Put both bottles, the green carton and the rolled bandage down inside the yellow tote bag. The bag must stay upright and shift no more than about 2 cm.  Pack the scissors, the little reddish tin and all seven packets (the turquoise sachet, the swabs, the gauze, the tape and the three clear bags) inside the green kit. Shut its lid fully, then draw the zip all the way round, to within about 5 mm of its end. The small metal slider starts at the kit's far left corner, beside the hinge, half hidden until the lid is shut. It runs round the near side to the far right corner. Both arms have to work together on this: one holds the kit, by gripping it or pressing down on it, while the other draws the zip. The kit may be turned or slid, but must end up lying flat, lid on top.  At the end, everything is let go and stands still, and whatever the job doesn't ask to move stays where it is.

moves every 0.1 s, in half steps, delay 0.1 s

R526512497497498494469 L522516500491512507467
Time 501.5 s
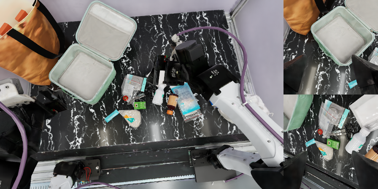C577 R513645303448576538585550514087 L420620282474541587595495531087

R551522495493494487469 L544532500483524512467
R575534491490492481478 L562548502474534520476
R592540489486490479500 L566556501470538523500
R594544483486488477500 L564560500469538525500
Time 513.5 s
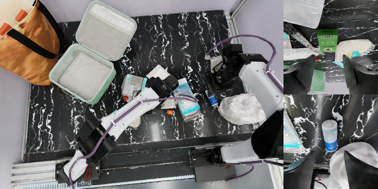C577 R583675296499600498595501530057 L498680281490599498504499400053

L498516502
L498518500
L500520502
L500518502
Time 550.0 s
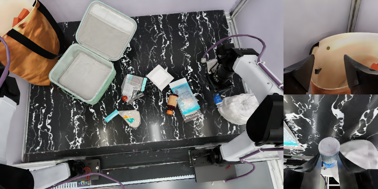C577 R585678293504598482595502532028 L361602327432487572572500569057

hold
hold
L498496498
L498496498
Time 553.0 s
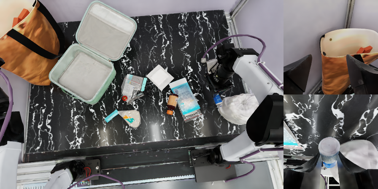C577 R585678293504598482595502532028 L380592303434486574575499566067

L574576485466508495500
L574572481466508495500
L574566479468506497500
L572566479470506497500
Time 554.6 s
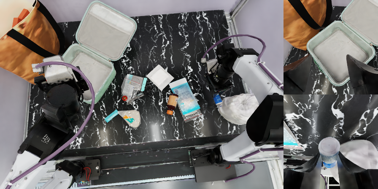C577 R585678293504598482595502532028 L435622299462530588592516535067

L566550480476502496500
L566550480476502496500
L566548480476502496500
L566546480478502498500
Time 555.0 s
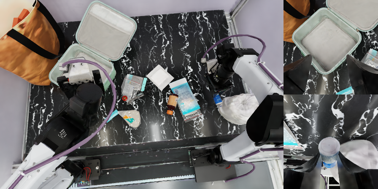C577 R585678293504598482595502532028 L448629297469541586595517527067

L566546480478504498500
L568546481478504498500
L566546482478504496500
L570546483476506496500
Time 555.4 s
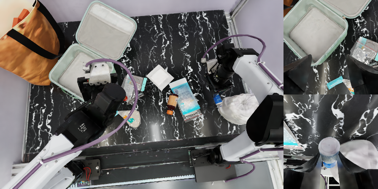C577 R585678293504598482595502532028 L461635296474549583596518520067

L572548481476508496500
L574548479474508495500
L576550479474510495500
L576550479474510495500
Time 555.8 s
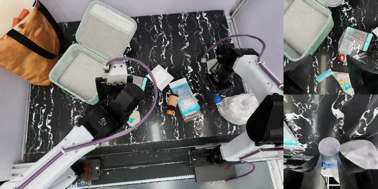C577 R585678293504598482595502532028 L474641295480558579598517512067

L574550479474510495500
L574550479474510495500
L576548479474510495500
L577548477474510495500
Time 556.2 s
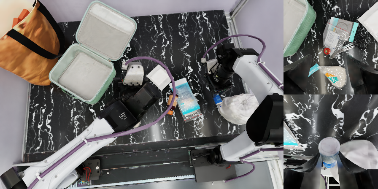C577 R585678293504598482595502532028 L487648294487567573599515504067

L577548477474510497500
L575550477472510497500
L575550477472510497500
L573550475472510499500
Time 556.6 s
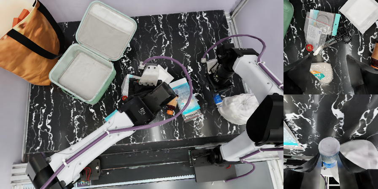C577 R585678293504598482595502532028 L500655292494574567599511496067

L573550473472512499500
L573550473472512499500
L571552473472512499500
L569550473472512499500
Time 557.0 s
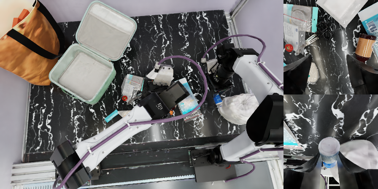C577 R585678293504598482595502532028 L514661291501581559599507488067

L565548472474510501500
L555544471476510502500
L543538472478508502500
L519528474481504504500
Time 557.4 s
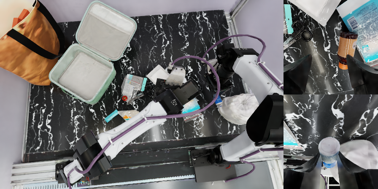C577 R585678293504598482595502532028 L526668290507586551598503481067

L512522479483502504500
L510518481485502505500
L514518483487502505500
L510522481487502507500
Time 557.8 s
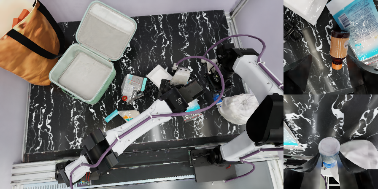C577 R585678293504598482595502532028 L531670289509588546598501479067

L506522480487502507500
L504520480487502507500
L502518482489502507500
L504518482489502507500
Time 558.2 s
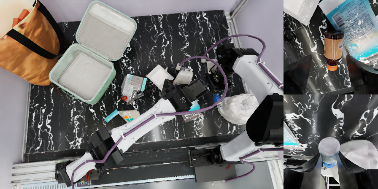C577 R585678293504598482595502532028 L534672289511589544597500477067

L498518482491502507500
L494516481491500507500
L488512483491500507500
L487512485493500507500
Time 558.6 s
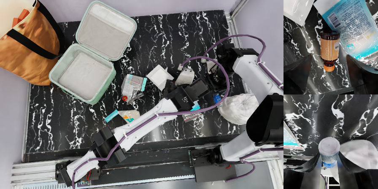C577 R585678293504598482595502532028 L536672288511590542597499476067

L487512487493500507500
L487510489493500507500
L489510489495500506500
L493508491496498504500
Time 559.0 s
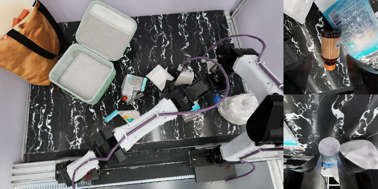C577 R585678293504598482595502532028 L535673287510591541597500476067

L496504496
L496504496
hold
hold
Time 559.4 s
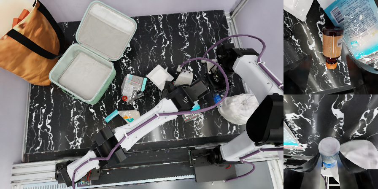C577 R585678293504598482595502532028 L534674287509591539597501476067

hold
L505524494500504500493
L509548489500508500493
L511558489500508500494
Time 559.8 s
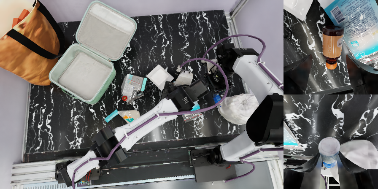C577 R585678293504598482595502532028 L534676286507592539597502477063

L519546496504506496500
L521534508507506493500
L517538514507504493500
L511530513507502495500
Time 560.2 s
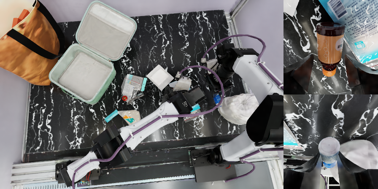C577 R585678293504598482595502532028 L534684283507593537597503475060

L511516513507502495500
L513504513507502495500
L511500513504502496500
L507500511504502496460
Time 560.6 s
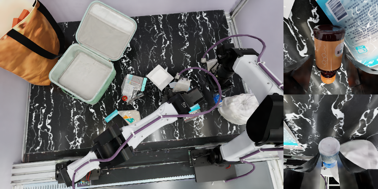C577 R585678293504598482595502532028 L535687283508592538597502475060

L505500511504502496460
L505500511504502498460
L505500509504502498460
L505500507504502498460
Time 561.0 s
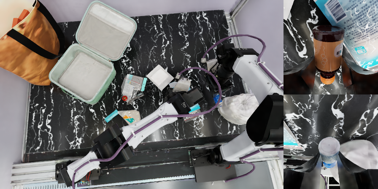C577 R585678293504598482595502532028 L535687284509592538597501474044

L501500506502502498460
L500484504
L498468504
L500442500
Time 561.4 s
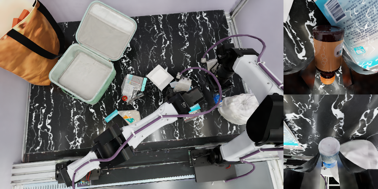C577 R585678293504598482595502532028 L536687284510592539596501473044

L500416500
L500422500
L494444497
L485472490497500506490
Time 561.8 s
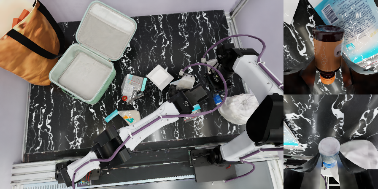C577 R585678293504598482595502532028 L538679285513591540596499473044

L483480490497500508490
L489480493
L490478497
L492480499
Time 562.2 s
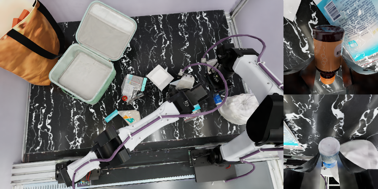C577 R585678293504598482595502532028 L537679284510591539596501473044

L494486499
L496490500
L500490502
L502490504
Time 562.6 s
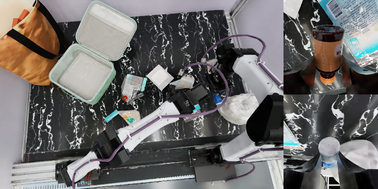C577 R585678293504598482595502532028 L536678284509592538596502473044

L502492504
L502496502
hold
hold
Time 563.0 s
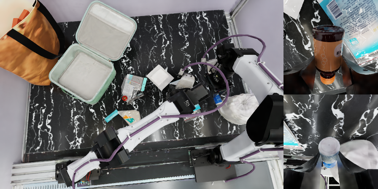C577 R585678293504598482595502532028 L536677284509592539596502473044

R477500492500504500490 L476482504508496499490
R452500481500506500490 L449466507516494500490
R448500481500506500490 L447462507516494500490
R432498473502510500490 L448436519525492494490
R426492475504514500490 L453426531531492489490
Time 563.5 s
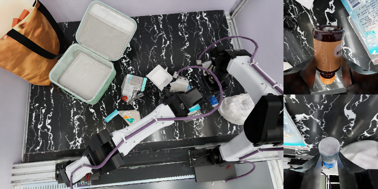C577 R579679291505598480595502532028 L528676282504591541596507474044

R438490478506514501490 L451448527525492492490
R430490479506514501490 L441450528527490495490
R428492477506516501490 L438448534529488495490
R440492480506516501490 L443460527524490496490
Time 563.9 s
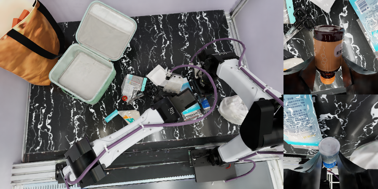C577 R569679287505598479596501529028 L520668283504586551597508478044

R438492478506516501490 L439452528526490497490
R438492480506516503490 L439446532529490495490
R449492483506516501490 L445458527524490496490
R440492480506514503490 L439452528526488497490
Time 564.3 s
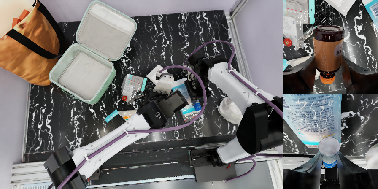C577 R560679284505598479597501525028 L510662285502581559598511482044

R434492477506516503490 L435450530528488497490
R444492480506514503490 L441462524524490498490
R438492480506514503490 L433456526526490501490
R436494480506516503490 L433452528530488499490
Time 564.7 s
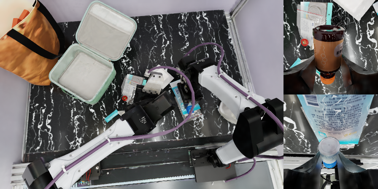C577 R551679281504598479598501522028 L501656286500575567598513486044

R443494482506516503490 L439464524526490501490
R438494480506514503490 L433458524526488499490
R437494482506516503490 L433452528528488499490
R447494487506514503490 L441462524524490498490
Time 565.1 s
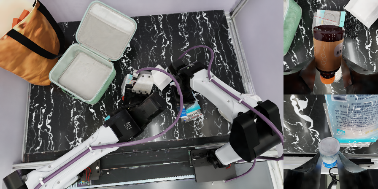C577 R543679277504598480598500517028 L491650287497567574599515491044

R435494484506514503490 L435458526528488501490
R425494483506516503490 L431454525530488501490
R431494487506516503490 L442466522524490500490
R421496488506516505490 L433458524526488501490
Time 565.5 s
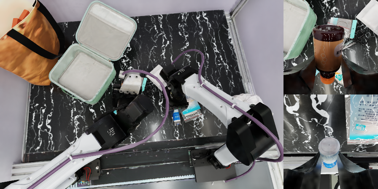C577 R535679273504598480599499514028 L481644289493559580599516496044

R417500490504518504490 L433454526528488499490
R426502495504516504490 L442466522524490500490
R429506491504514504490 L436460522526490501490
R433508491504516504490 L435454524528490501490
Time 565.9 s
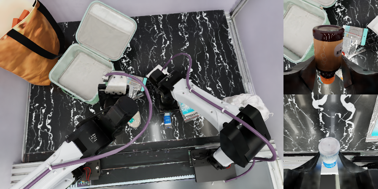C577 R525679269503598480600499509028 L471638290490551585599517502044

R444506498504514504490 L444464521524490500490
R451520503504512504490 L438458522526488501490
R461534506504508504490 L435454524528490501490
R469534507504506504490 L446466521524492500490
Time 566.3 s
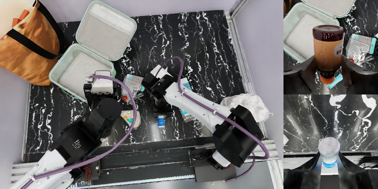C577 R519681267502598480600499505028 L462632291486542590598518507044

R475538506504504502490 L440460520526490501490
R483538504 L440454522528492499490
R490534501 L448464521524492498490
R496528498 L442458522526492499490
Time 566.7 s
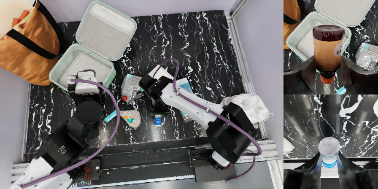C577 R516685268500598482600501504028 L451626292480533592597518514044

R496518498 L445452523528494499490
R496512498 L456464522524498498490
R498512498 L452458521526498499490
R498512496 L451454523528500499490
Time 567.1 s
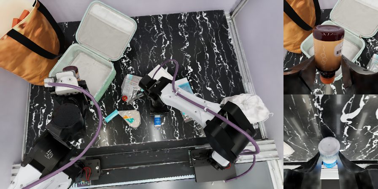C577 R516686268500598482600501503028 L440621293473523594596518523044

R498510496 L461462524524502498490
R500508496498500500521 L457456524526502499490
R500502498500500500521 L455452526528504499490
R502500500500500500520 L463460525526506499490
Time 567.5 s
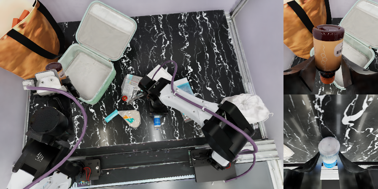C577 R516688268500598482600501503037 L430615294468514594594517529044

L457454524528504501490
L457448524530506501490
L467454525528508501490
L459448524530506501490
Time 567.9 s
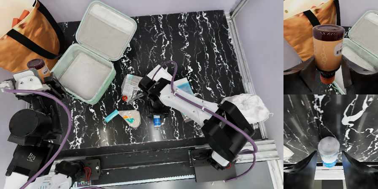C577 R516688268500598482600500503048 L420610295463505593592515536044

L459444524532508501490
L466450523530508501490
L459446524532506503490
L459444526532508505490
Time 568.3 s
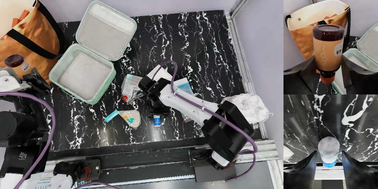C577 R516688268500598482600500503048 L410604296459496591590512541044

L465450525530508505490
L457448526530508505490
L457440526534510505490
L463446525530510505490
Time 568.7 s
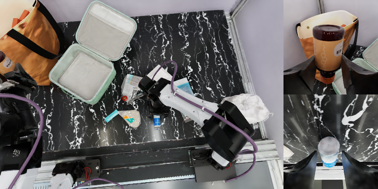C577 R516688268500598482600500503048 L401600297456488589589509545044

L459436524534508505490
L461426524538510506490
L466426523538510506490
L458416520540508506490
